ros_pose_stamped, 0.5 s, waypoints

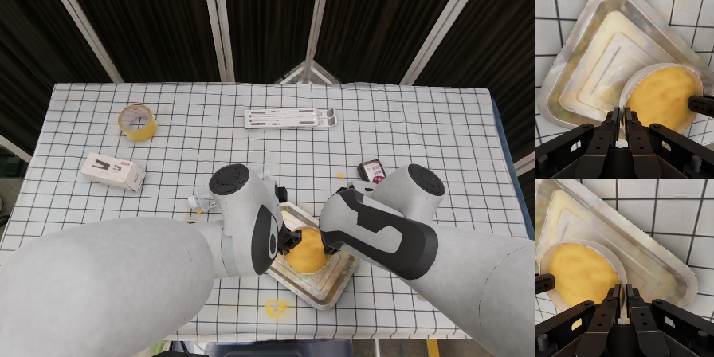R 370 -132 65, -21 28 -94, 9 -95 -30, 6. L 359 -13 65, -14 -33 -93, 9 -94 32, 7. Camera 216 21 858, 37 2 -93, 9 -100 1
right_pose: {position: {x: 0.3697, y: -0.1317, z: 0.0648}, orientation: {x: -0.982, y: -0.061, z: 0.095, w: 0.149}}
right_gripper: {position: 0.0061}
left_pose: {position: {x: 0.3591, y: -0.0130, z: 0.0652}, orientation: {x: 0.983, y: 0.035, z: -0.079, w: 0.163}}
left_gripper: {position: 0.0065}

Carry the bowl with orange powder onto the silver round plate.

right_pose: {position: {x: 0.3687, y: -0.1227, z: 0.1054}, orientation: {x: -0.982, y: -0.062, z: 0.098, w: 0.149}}
right_gripper: {position: 0.0000}
left_pose: {position: {x: 0.3586, y: -0.0039, z: 0.1054}, orientation: {x: 0.983, y: 0.035, z: -0.080, w: 0.162}}
left_gripper: {position: 0.0005}
